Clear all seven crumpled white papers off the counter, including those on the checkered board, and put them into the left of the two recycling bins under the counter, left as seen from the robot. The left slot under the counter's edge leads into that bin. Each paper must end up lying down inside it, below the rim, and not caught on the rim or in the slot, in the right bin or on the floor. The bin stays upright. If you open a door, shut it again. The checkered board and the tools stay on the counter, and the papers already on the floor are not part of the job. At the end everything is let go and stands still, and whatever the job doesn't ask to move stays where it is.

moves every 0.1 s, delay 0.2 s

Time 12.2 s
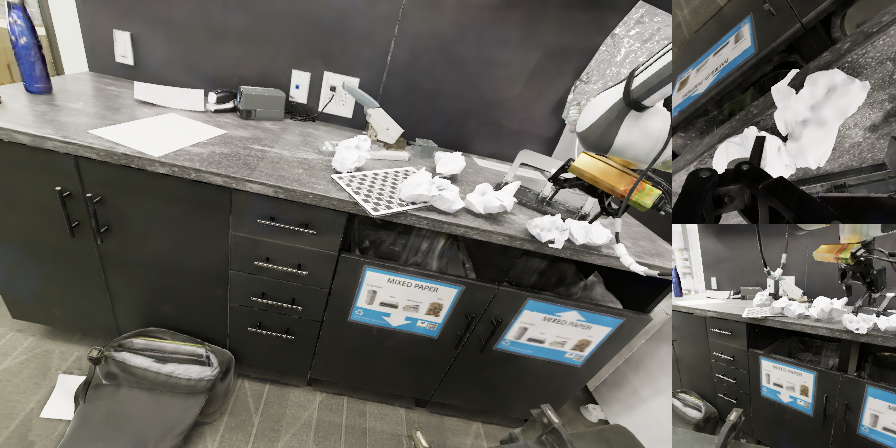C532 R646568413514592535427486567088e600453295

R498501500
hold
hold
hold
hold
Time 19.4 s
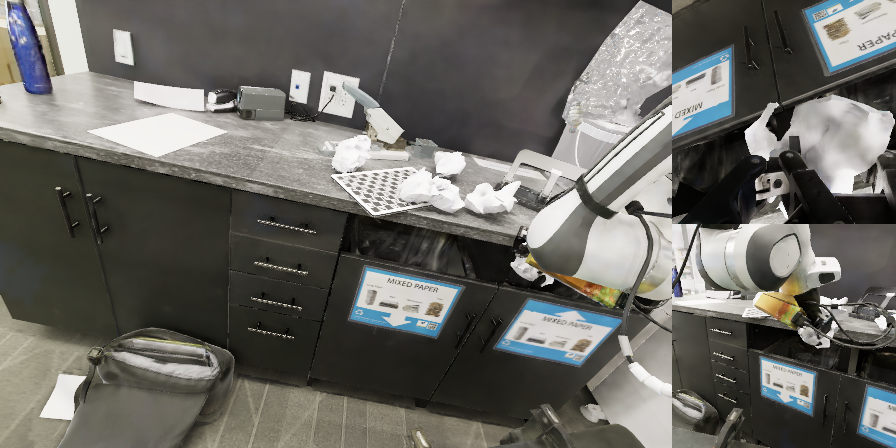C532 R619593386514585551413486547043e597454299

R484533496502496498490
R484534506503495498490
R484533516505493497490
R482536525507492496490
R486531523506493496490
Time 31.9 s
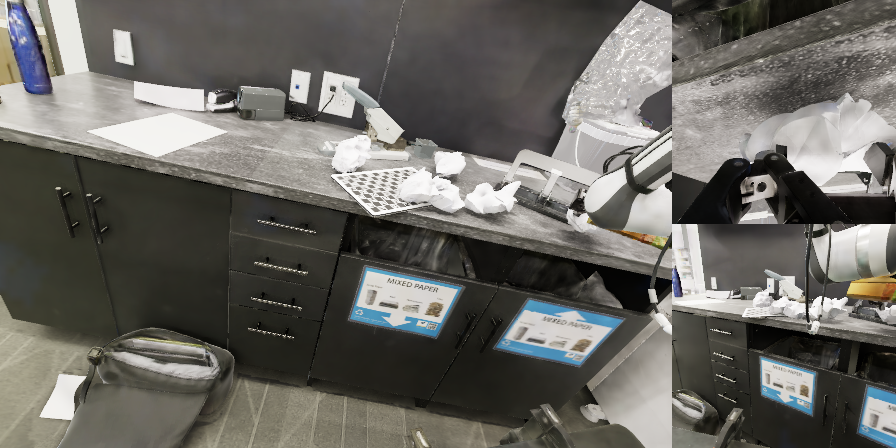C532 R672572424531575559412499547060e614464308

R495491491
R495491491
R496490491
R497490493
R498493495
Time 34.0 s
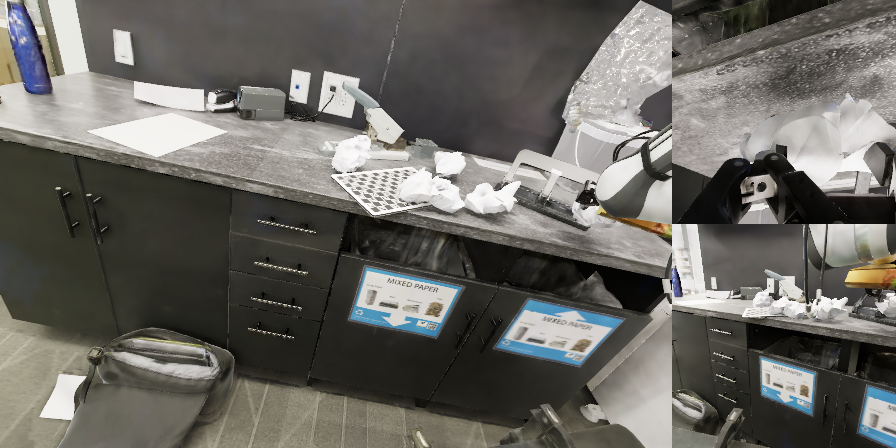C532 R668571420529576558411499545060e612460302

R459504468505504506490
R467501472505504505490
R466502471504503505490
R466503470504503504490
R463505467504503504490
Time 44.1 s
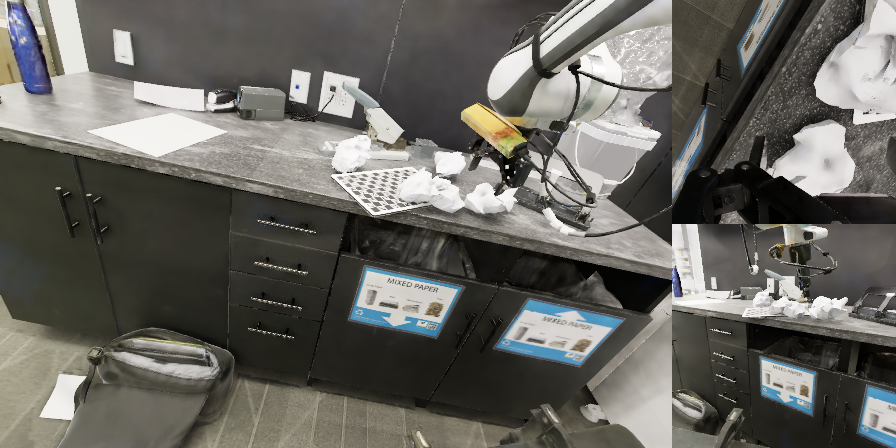C532 R598565427509596525462480590089e588456302

R514500513497527497500
R514501513498528497500
R510502509497520497500
R510502508498518496500
R510502506498517496500
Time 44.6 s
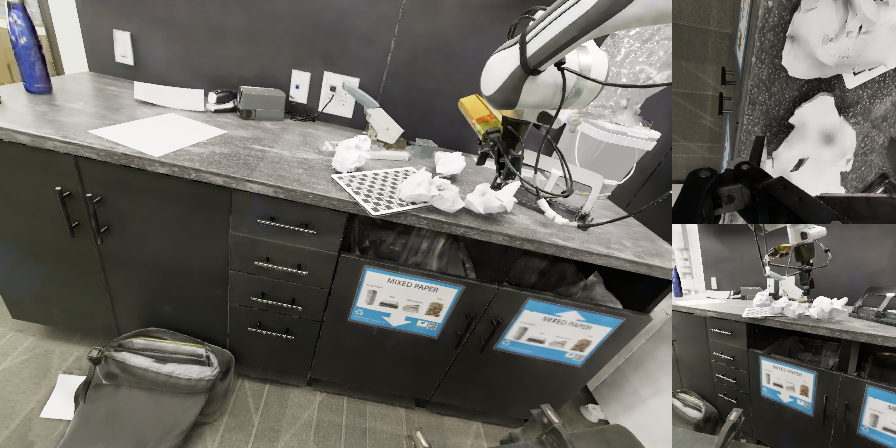C532 R602564433516596522494479598089e585459307

R511501505498516496500
R509501502497512496500
R509501502497511496500
R509501502498512496500
R509501503498513496500
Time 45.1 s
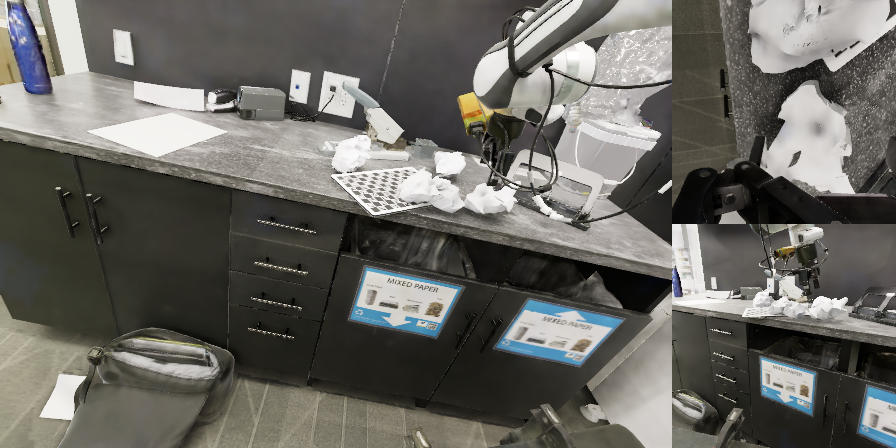C532 R604564437521596520512477597089e583462310

R509501503498513495500
R508501501498509496500
R506501498497506496500
R506502496496503497500
R506501494496502497500
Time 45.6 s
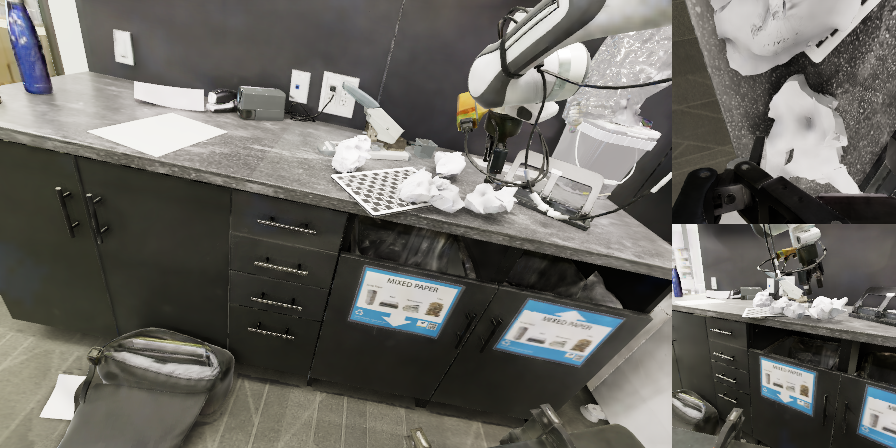C532 R605564439524595520524475594089e582464313

R505501494496501497500
R505501493496501497500
R503501494497500497500
R502501497
R501501498
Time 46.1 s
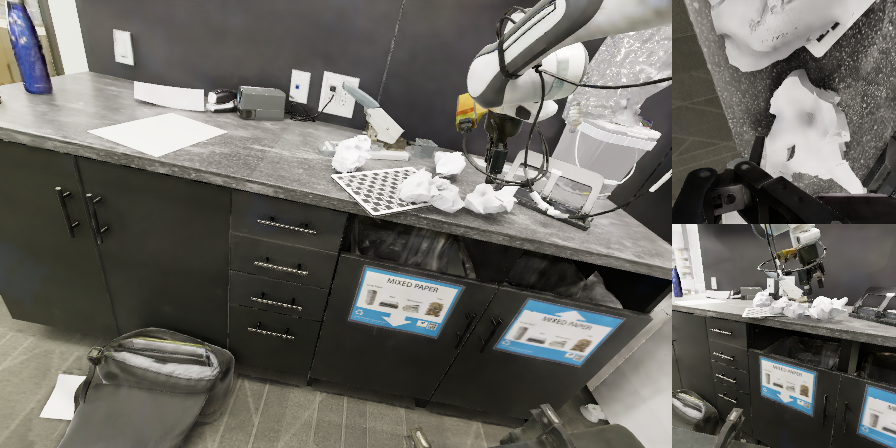C532 R606564438526595517525476594089e581465313

hold
hold
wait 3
R503514503
R507528505
R509536507
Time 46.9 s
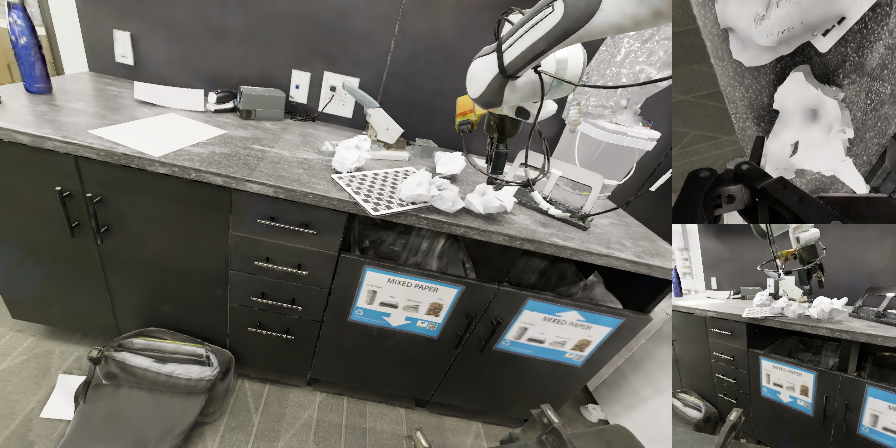C532 R607565438528595516525477594089e581466314

R511544511
R513547514
R509535513503500502500
R506527513503500503500
R503520512503500504500
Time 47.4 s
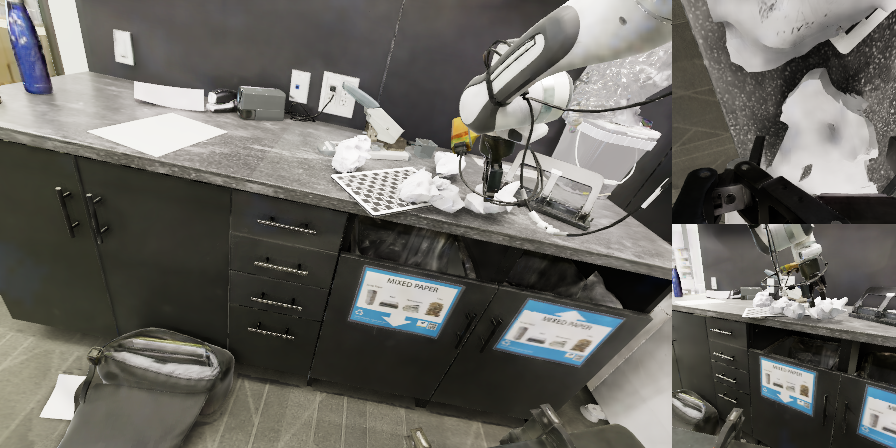C532 R611579438530594513524479595089e580470319

R501513511503500504500
R500510510503499504500
R499507509503499504500
R498505508503499504500
R497503507503499504500
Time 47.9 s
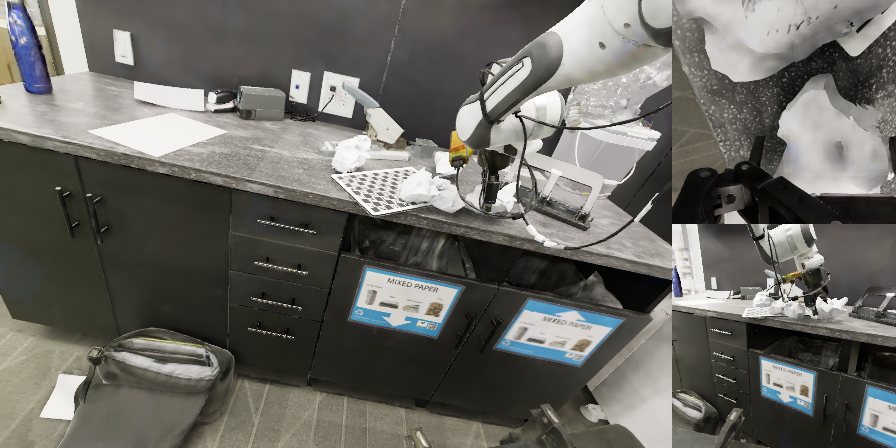C532 R613584440530594513525479594089e580474322

R497503506503499504500
R497503506503499504460
R497503506503499504460
R498503504502499503460
R499502502501498502460
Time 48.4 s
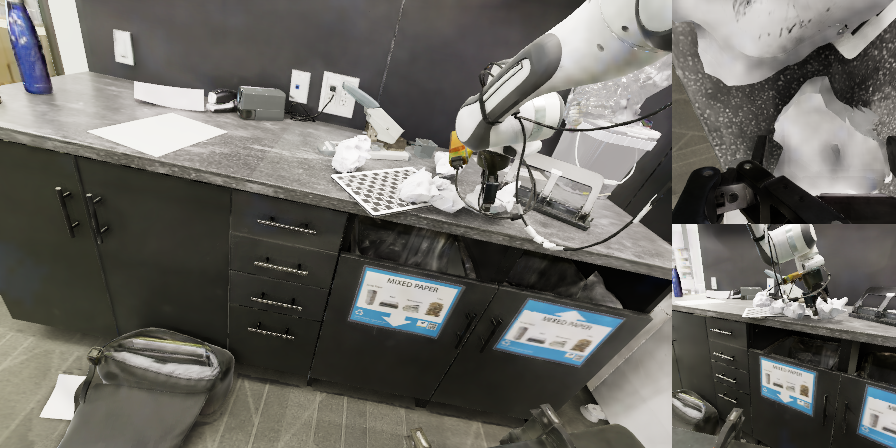C532 R613584441529594515526477594076e581474322

R499501500500498501460
R498500499500499501460
R498500499499499500460
R498500498500500500463
R499500498500500500466
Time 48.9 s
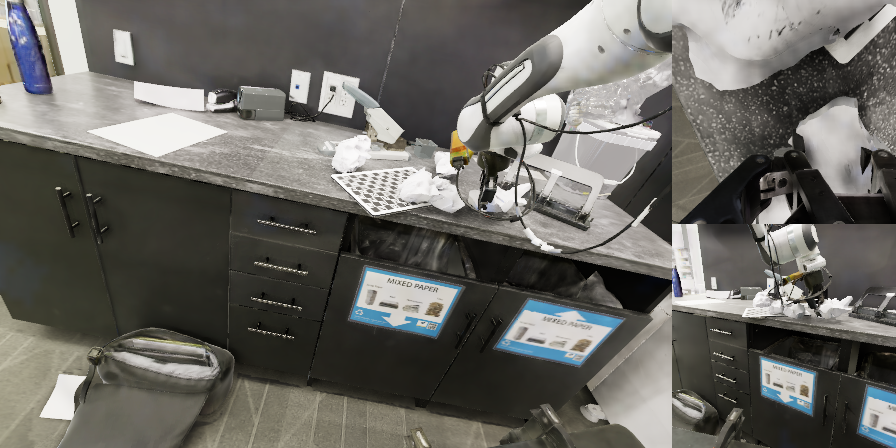C532 R613585442527595516525477594035e582475323

R499500498500500500466
R499500498500500500467
R499500498
R499500498
R499500498
hold
R499492498
R499485498
R499463498
R500442498
R502448496
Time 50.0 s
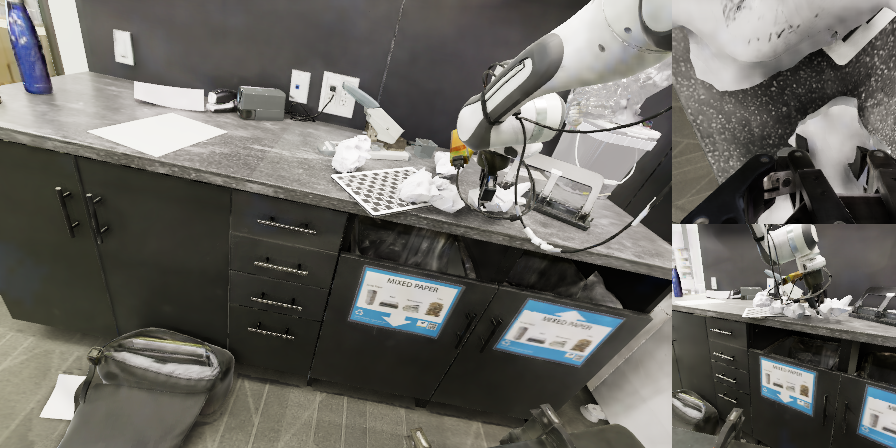C532 R612583442527595517524476594033e582473321

R503461494
R505479494497501499490
R506493494496501498490
R506499495496501498490
R506499496497501498490
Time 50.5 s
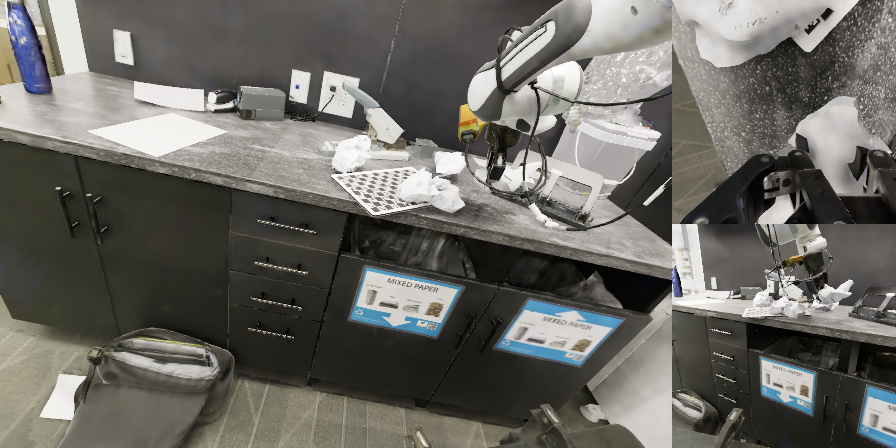C532 R611570442525595519525475594033e583469317

R505497499498500498490
R504497501
R502497502
R501498503
R501499503
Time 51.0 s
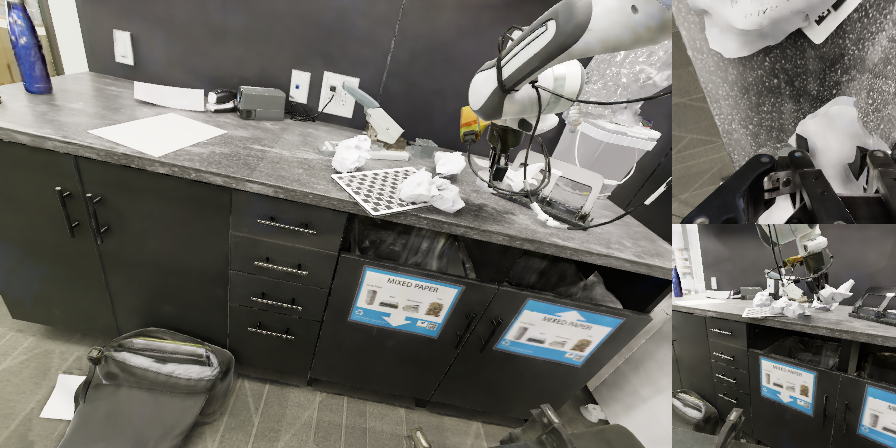C532 R612570441526595516525477594033e582469317

R501501502
R501501502
R501502501
hold
hold
